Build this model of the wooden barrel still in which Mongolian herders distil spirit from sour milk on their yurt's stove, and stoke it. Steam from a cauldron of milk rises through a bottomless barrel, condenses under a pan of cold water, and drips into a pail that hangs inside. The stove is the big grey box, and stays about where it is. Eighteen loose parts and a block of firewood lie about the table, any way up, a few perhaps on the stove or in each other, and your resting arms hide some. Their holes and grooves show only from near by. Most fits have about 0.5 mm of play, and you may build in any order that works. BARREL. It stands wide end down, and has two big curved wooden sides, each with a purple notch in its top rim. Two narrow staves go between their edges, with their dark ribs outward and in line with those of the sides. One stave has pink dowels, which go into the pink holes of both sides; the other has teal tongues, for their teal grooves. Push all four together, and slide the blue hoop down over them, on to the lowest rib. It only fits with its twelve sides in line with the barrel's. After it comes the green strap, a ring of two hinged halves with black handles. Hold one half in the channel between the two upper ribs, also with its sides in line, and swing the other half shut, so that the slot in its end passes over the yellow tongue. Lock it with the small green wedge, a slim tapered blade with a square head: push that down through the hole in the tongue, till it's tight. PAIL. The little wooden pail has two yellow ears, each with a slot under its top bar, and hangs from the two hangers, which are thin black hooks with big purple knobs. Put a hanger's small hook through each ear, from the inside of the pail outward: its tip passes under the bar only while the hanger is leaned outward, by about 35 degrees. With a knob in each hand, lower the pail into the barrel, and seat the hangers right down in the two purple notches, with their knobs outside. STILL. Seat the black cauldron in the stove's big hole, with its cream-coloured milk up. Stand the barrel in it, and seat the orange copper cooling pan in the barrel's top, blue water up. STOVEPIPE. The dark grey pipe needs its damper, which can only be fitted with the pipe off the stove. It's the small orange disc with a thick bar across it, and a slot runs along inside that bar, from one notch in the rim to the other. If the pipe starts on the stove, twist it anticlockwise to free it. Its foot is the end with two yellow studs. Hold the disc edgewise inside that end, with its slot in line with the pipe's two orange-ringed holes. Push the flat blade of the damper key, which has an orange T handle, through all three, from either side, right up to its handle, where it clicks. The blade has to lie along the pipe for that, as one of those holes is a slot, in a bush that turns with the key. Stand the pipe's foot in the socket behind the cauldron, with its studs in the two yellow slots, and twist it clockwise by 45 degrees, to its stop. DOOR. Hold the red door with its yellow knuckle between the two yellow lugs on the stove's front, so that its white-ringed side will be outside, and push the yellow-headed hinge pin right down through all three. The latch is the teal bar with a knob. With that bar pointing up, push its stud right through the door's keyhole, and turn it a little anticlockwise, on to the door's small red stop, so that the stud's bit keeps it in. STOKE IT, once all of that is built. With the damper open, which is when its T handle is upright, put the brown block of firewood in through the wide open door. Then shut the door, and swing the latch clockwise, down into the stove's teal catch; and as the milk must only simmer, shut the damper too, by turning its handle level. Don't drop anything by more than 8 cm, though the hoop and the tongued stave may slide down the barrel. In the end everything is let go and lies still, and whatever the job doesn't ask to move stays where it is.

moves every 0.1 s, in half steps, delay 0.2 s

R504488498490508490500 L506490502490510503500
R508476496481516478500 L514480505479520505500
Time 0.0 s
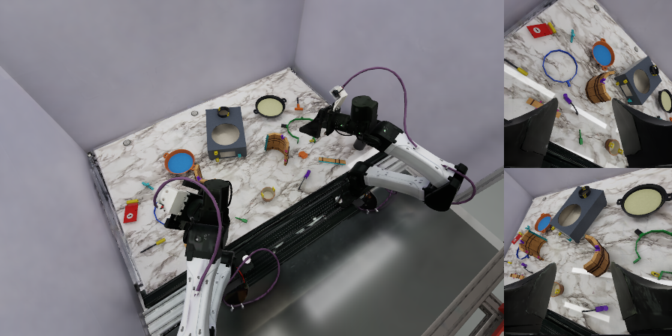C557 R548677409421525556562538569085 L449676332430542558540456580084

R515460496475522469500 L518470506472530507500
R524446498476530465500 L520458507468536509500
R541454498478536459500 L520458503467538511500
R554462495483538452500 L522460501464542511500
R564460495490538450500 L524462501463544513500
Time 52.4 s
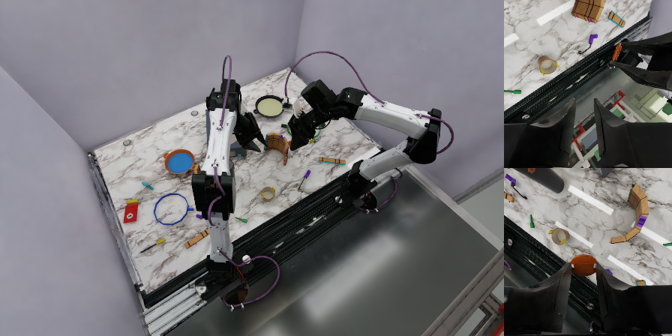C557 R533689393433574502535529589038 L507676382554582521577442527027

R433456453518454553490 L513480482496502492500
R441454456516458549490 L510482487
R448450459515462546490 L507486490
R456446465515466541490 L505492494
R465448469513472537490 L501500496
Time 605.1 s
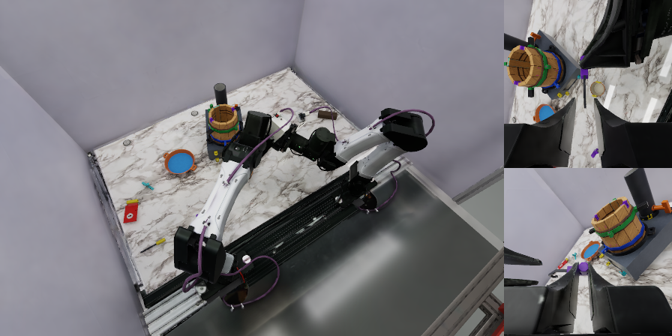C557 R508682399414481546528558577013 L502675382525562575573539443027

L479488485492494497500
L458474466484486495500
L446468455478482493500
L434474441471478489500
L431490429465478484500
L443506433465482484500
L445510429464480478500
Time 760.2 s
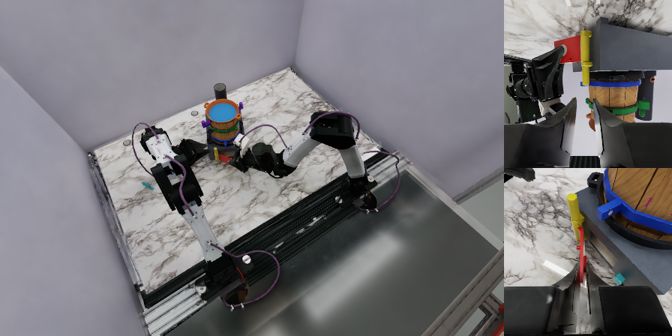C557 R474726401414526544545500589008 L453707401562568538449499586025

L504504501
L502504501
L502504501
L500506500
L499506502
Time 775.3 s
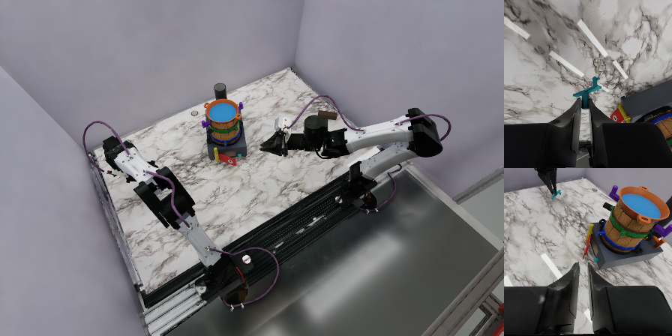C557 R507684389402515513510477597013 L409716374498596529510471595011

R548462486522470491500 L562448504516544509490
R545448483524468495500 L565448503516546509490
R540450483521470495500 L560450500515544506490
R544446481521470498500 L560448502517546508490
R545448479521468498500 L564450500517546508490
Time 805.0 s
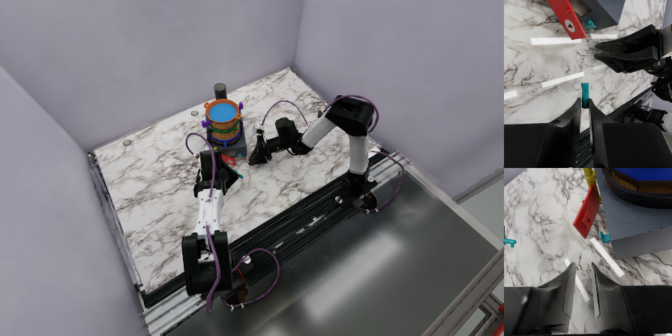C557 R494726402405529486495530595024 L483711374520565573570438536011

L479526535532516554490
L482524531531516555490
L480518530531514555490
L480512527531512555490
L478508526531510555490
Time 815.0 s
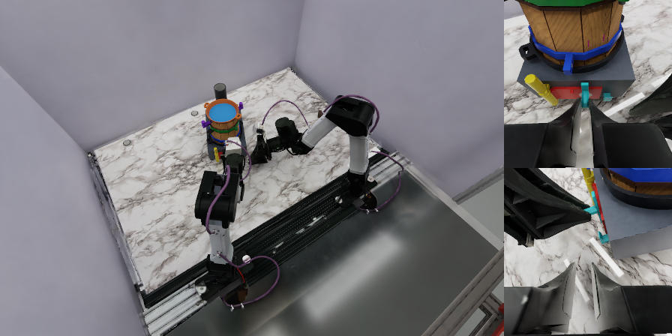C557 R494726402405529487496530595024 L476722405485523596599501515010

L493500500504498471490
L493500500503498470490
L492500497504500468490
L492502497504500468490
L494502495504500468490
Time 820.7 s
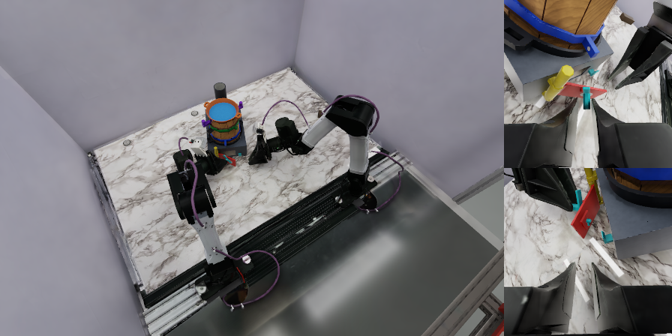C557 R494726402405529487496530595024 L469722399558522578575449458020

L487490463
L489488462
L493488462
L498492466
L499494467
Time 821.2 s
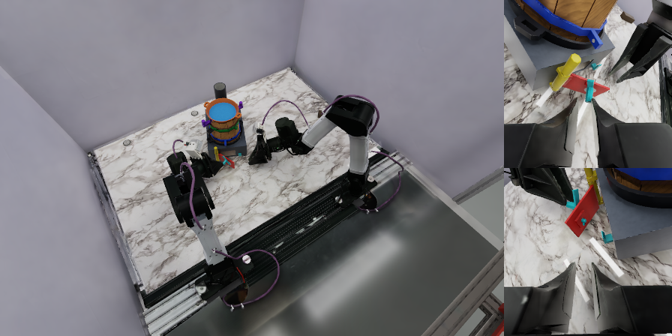C557 R494726402405529487496530595024 L465721396558522579576449459020

L499496467
L499494467
L503494470
L506494475
L511496478
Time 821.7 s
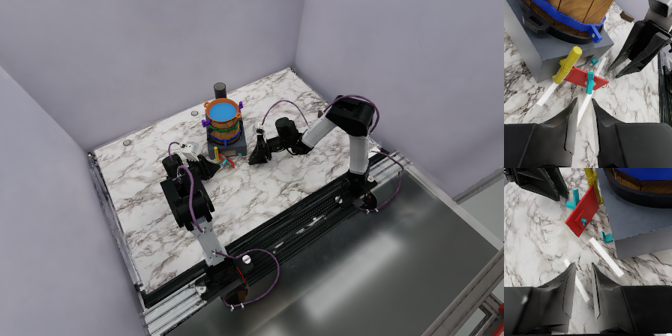C557 R494726402405529487496530595024 L462720393558522579576450459020

L512498481
L512498481
L510498483
L510498483
L508496489
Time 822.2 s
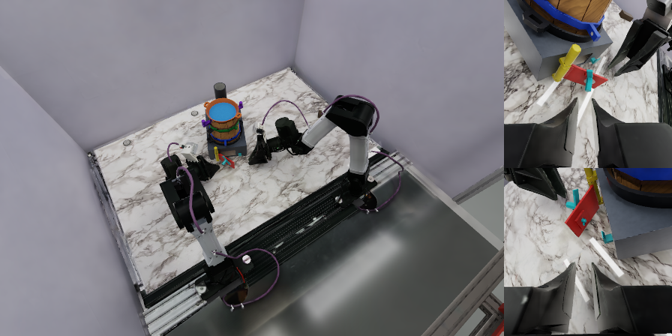C557 R494726402405529487496530595024 L462720391558522578576449458020

L505496494
hold
hold
hold
hold
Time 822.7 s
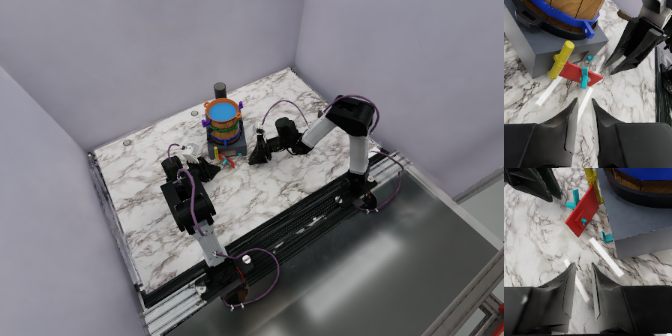C557 R494726402405529487496530595024 L463720390558522578575449458020

hold
R490492500510496503476 L484486495492488504500
R481486498524492505476 L466470492487476508500
R470480497536490509485 L451458489480466513500
R458474496542488511500 L440456490475460517500
R446474492543490512500 L437466491470456517500
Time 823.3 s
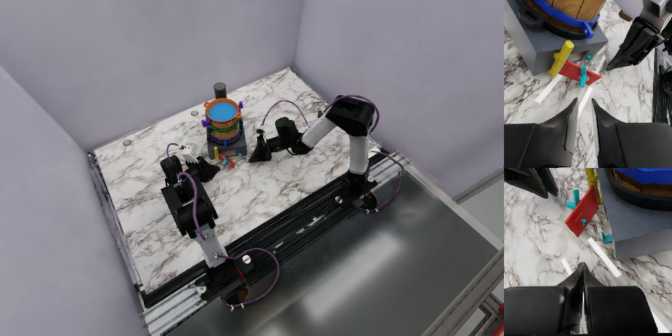C557 R494726402405529487494526597000 L462716388555524580577449462020

R439480495542492511500 L432470494467456518500
R435494494531496505500 L428466494467454518500
R432512494520500503500 L426462492466456519500
R444524485511504498500 L424462491466456519500
R456528475505506496500 L425460487465456521500
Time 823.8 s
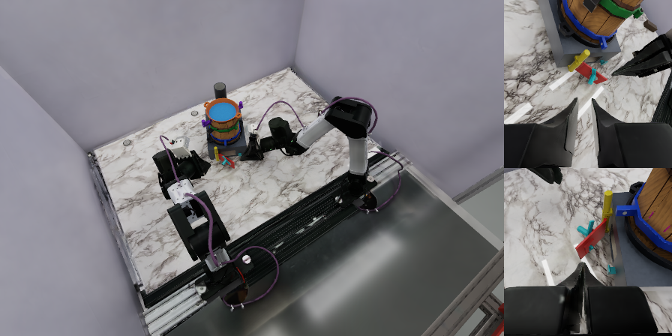C557 R484720399404523484484503599000 L453707386534540585587453488020

R464518468502506497500 L441476489472466517500
R461506469503506500500 L459490492480476513500
R457502473503506500500 L474500495488486509500
R456506475501506498500 L479498502494490508500
R455512477500506497500 L480490507498494509500
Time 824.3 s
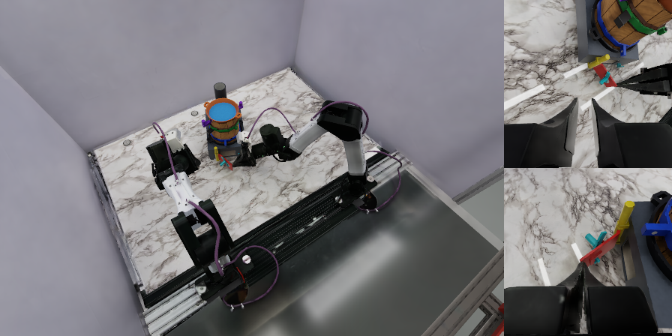C557 R477722393404525484483499599000 L445702384516555582591459510020

R455516477496506495500 L482486511501494508500
R454520478495508494500 L483486512502496507500
R454520478495508494500 L489488512504498505500
R452520481495508494500 L494496508
R451522486495506494500 L498500506
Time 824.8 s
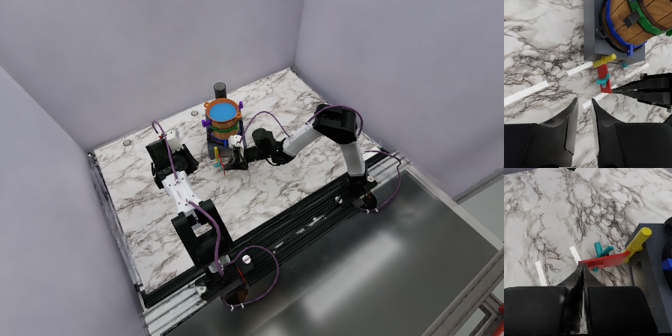C557 R468720388404523484483497599000 L443702383511557581591462514020

R449522492495506494500 L499502504
R450522497496506492500 L499502504
R476522499496506492500 L499502504
R498520499496506492500 L499502504
R523520499496506492500
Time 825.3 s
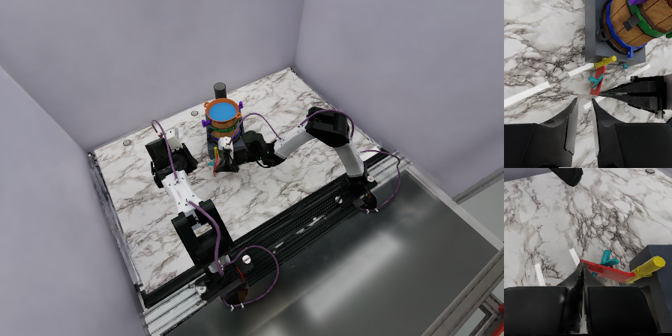C557 R459720386404522485484497599000 L443701384511557581592463514020

R536516499496506492500
R533514499495506494500
R530492503497506498500
R522476507498506503500
R527476507498506503500
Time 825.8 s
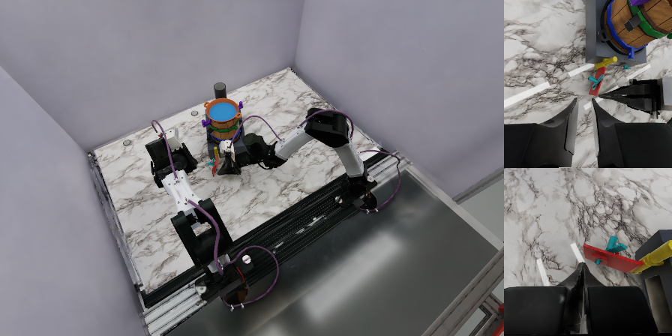C557 R463725385405527485484498599000 L443701384511557581592463514020

R525478506498506503500
R522482504498504503500
R520480507499506504500
R520480510498506506500
R516478512498506506500
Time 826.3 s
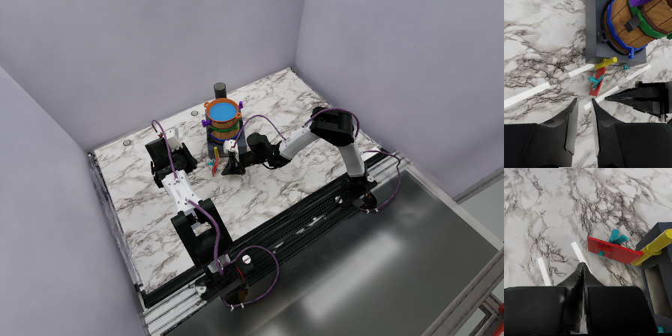C557 R467723385405528485484499599000 L443701384510557582592463514020

R510480513498506506500
R504480511498506506500
R504482508498504506500
R504484508499504504500
R504484508499504504500
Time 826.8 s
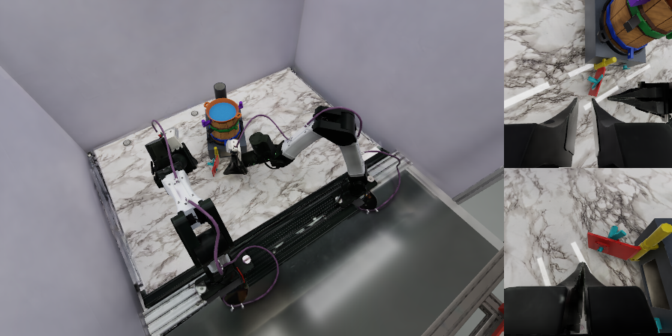C557 R469723385405528485484499599000 L443701384511557582592462514020

R502484507498504503500
R501488508
R501496506
hold
R501506498
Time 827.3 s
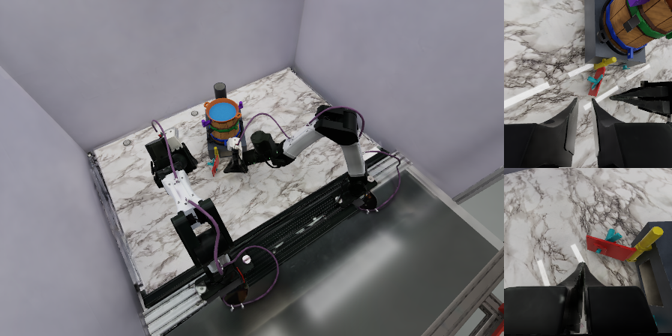C557 R469720386404525486485499599000 L443701384511557582592462514020

R501504498
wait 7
R519464514505506494540
R539426531507512488540
R563398552513518480540
R579388571516522475517
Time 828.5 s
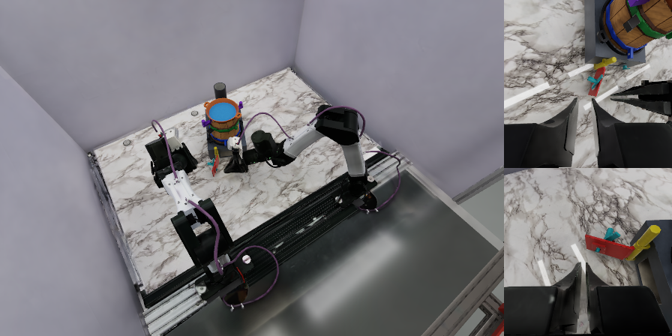C557 R470719386405527487487500599022 L443701384511557582592462514020

R586434576518522466513
R582482571514520458506
R578508566513518455500
R557522545510512463500
R560512547511512466500
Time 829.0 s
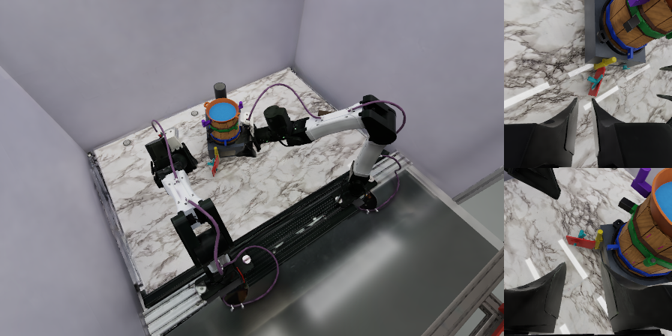C557 R483697398406535502500492600054 L443701384511557582592462514020

R559500551513512470500
R570492564514514468500
R552486551512510477500
R553490549511510476500
R559498548509508472500
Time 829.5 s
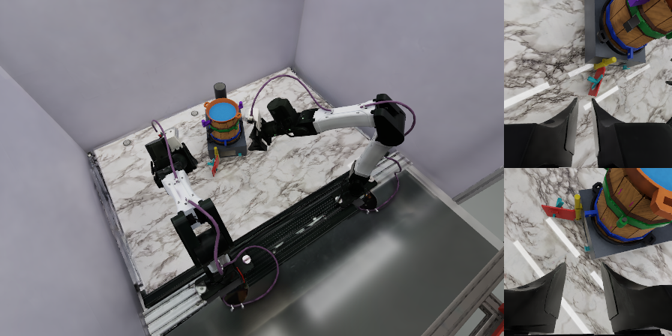C557 R496700407416552513508487599054 L443701384511557582592462514020

R570500560508510469500
R556494552508508476500
R559492548507506473500
R561492545506506472500
R571492555505508469500
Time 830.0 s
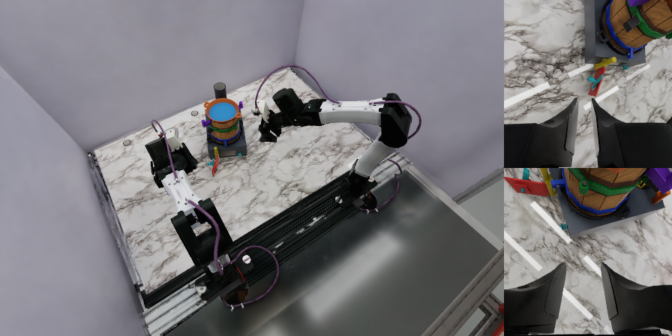C557 R507700417425562522514482597054 L443701384511557582592462514020

R560494547505506474500
R561498545503504472500
R564496545501502471500
R574496555501504468500
R558498546500502473500
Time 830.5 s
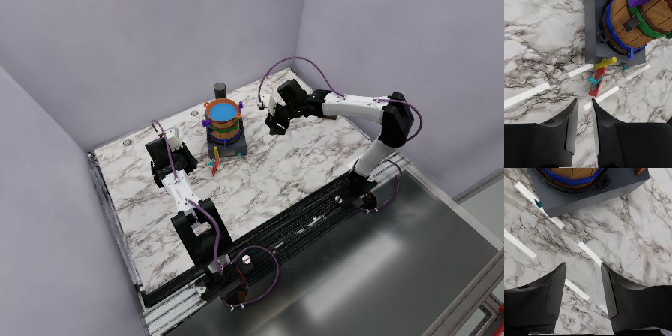C557 R517699425436572527517479596054 L443701384511557582592462514020

R559508541497500470500
R562514541492500467500
R573518552490502463500
R561516542491502468500
R561516538491500468500
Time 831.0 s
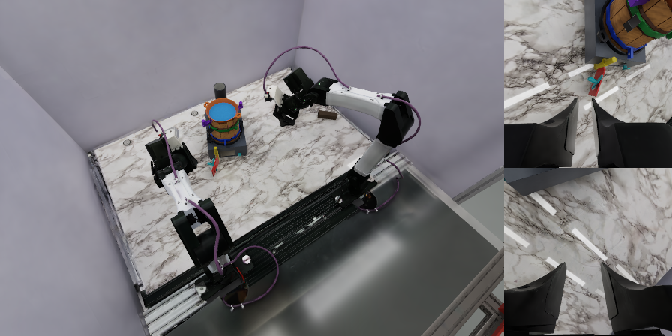C557 R529697435447579531519475595054 L443701384511557582592462514020

R565516536488498469500
R574514548485498466500
R562514541487498470500
R563516536484498471500
R565518533483496470500
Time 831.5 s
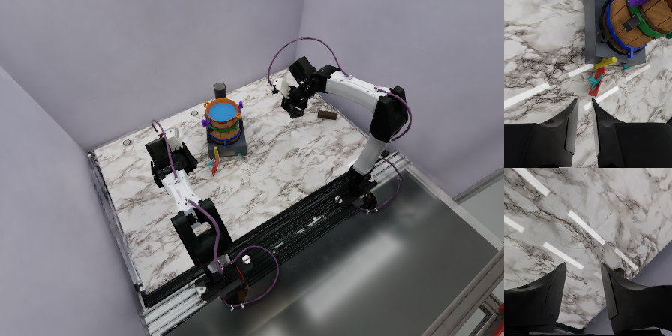C557 R541697446460586531521475595054 L443701384511557582592462514020

R575514543481496468500
R564516535482498474500
R565520530479496475500
R566524529475494474500
R575524540473494473500
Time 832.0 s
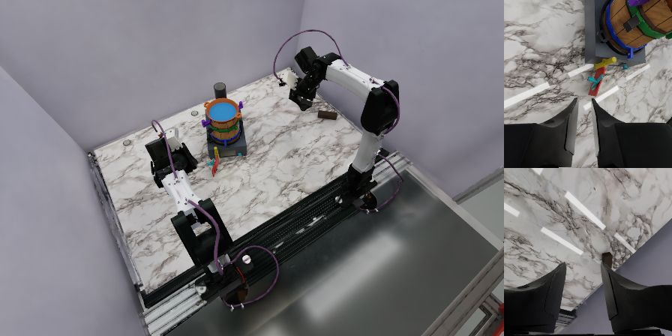C557 R553697455473592528522477595054 L443701384511557582592462514020

R563524529477496478500
R565536520474494478500
R561542518472494477500
R566548532472494477500
R555546523474494481500
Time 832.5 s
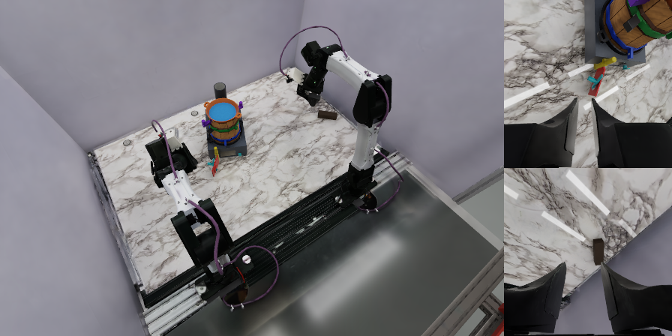C557 R564700464484596521521483596054 L443701384511557582592462514020

R555558516474494481500
R550562513475494484500
R548566519476494485500
R542562517480496487500
R537560510481496488500
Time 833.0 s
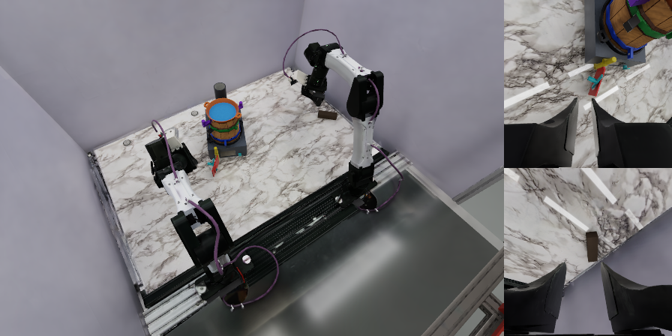C557 R572708471492599512520490597054 L443701384511557582592462514020

R526550505484494491500
R519548504485494494500
R518550506486494495500
R518548506486494495500
R516542505488496496500
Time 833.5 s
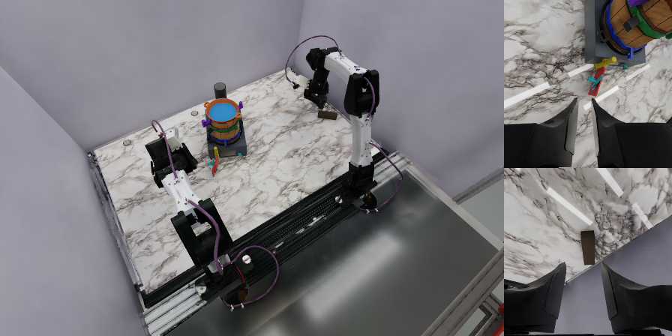C557 R578716473497600506520495598054 L443701384511557582592462514020

R514540501488496496500
R513538500488496496500
R513540500486496495500
R514542498486496495500
R514538495486496495500
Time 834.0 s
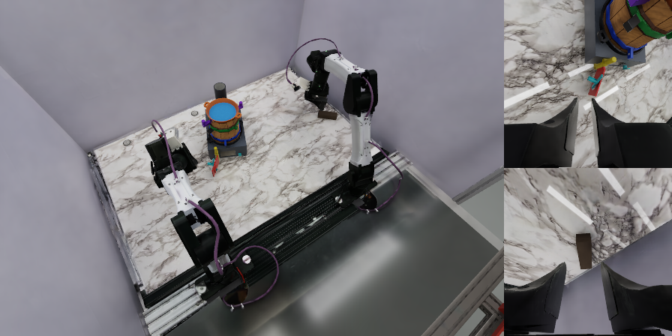C557 R579719475497600505520496598054 L443701384511557582592462514020

R511528496488496496500
R509522494490496497500
R508522493490496497500
R508522493490496497500
R509522492490496497500
R507520490490496497500
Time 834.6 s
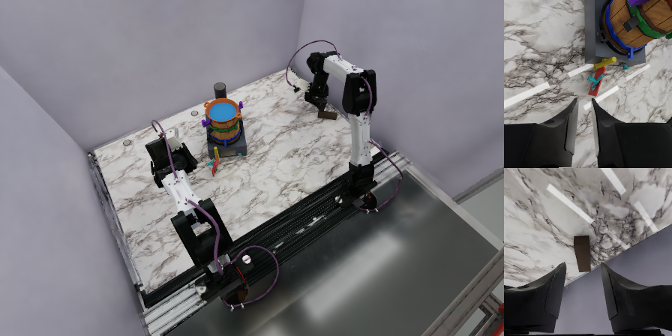C557 R580722476498600504519497598054 L443701384511557582592462514020

R506512492492498497500
R502502494
R501494496
R500492497
R500494497
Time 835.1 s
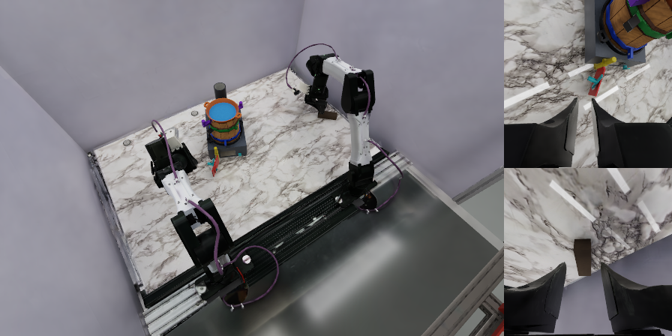C557 R581725476499600500518500598054 L443701384511557582592462514020

hold
hold
hold
hold
hold
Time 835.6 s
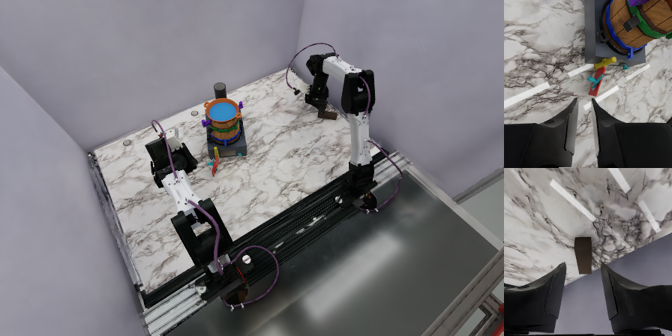C557 R581725476499600500518500598054 L443701384511557582592462514020

R500506497
R501510496498500499500
R500520497
R498528496
R498538496
R498544496
R499542502
R498540503
R498538503
R499538502
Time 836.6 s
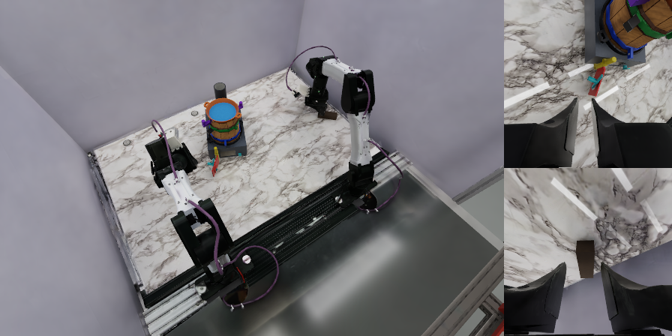C557 R582728475500600499518501598054 L443701384511557582592462514020

R499538502
R499538502
R500538500
R500538500
R498532499
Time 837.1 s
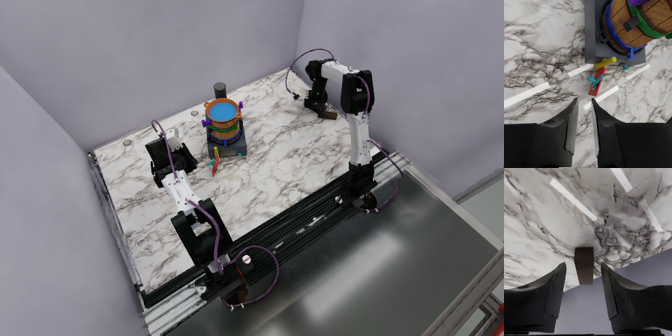C557 R582731475500600499518501598054 L443701384511557582592462514020

R497526500
R498522499
R498520499
R500520497
R500520497
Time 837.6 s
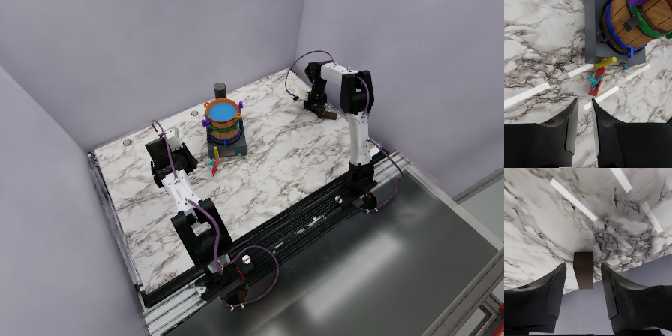C557 R581733475500600499518501598054 L443701384511557582592462514020

R501518498
R500512500
R500506500
hold
hold
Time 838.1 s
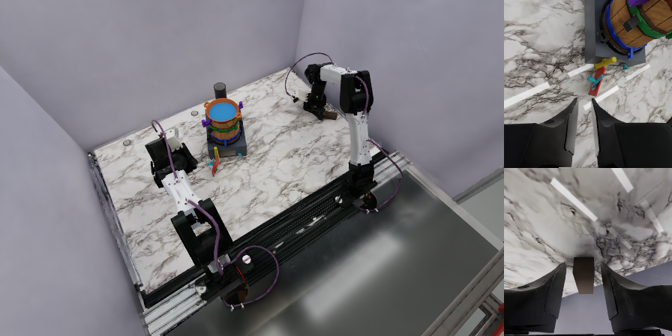C557 R582736475500600498518501598054 L443701384511557582592462514020

R500496500
R500494500
R500494500
R500496500
R500496500
R499496502
R499496502
R499496502502500501463
R499496502502500501463
R499496502502500501472
